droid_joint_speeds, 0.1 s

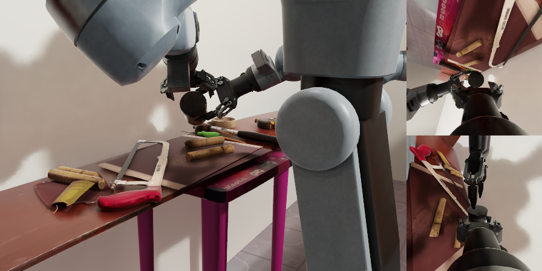R joints -83 67 9 124 -53 -17 -24, 415 -64 111, 80 38 -46, 57 -27 78, 66. L joints 44 -38 18 -125 130 -35 1, 385 -19 148, 43 -71 -56, 82 57 -8, 93. Camera -256 751 296, 60 -76 -24, -79 -62 0

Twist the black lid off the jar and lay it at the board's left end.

[0.00, 0.00, 0.00, 0.00, 0.00, 0.00, 0.00, 0.77, -0.30, -0.05, 0.39, 0.13, -0.14, 0.14, 0.18, 0.11]
